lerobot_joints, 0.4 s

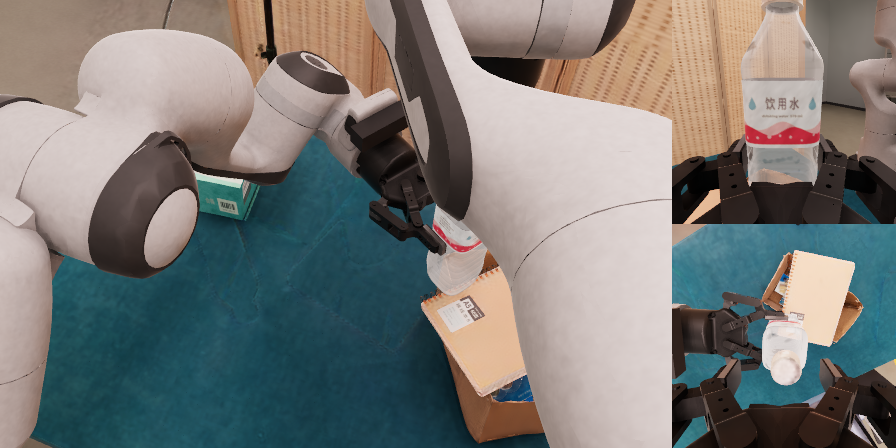R joints 15 2 6 -94 0 95 2, 530 -42 450, -1 1 -100, -43 -90 0, 70. L joints -2 36 -1 -94 -72 71 90, 529 -36 303, -49 -87 0, -87 49 -2, 53. Camera -1 -119 1001, 55 25 -80, 42 -91 0
{"right_j1.pos": 15.2, "right_j2.pos": 1.8, "right_j3.pos": 6.4, "right_j4.pos": -93.7, "right_j5.pos": 0.0, "right_j6.pos": 95.2, "right_j7.pos": 2.3, "right_grip.pos": 82, "left_j1.pos": -2.4, "left_j2.pos": 36.1, "left_j3.pos": -0.9, "left_j4.pos": -94.2, "left_j5.pos": -71.6, "left_j6.pos": 70.8, "left_j7.pos": 89.6, "left_grip.pos": 63}

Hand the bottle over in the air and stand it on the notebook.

{"right_j1.pos": 15.1, "right_j2.pos": 0.2, "right_j3.pos": 6.4, "right_j4.pos": -97.5, "right_j5.pos": 0.2, "right_j6.pos": 97.7, "right_j7.pos": 1.9, "right_grip.pos": 83, "left_j1.pos": -2.4, "left_j2.pos": 36.4, "left_j3.pos": -0.9, "left_j4.pos": -93.5, "left_j5.pos": -71.6, "left_j6.pos": 70.0, "left_j7.pos": 87.7, "left_grip.pos": 16}
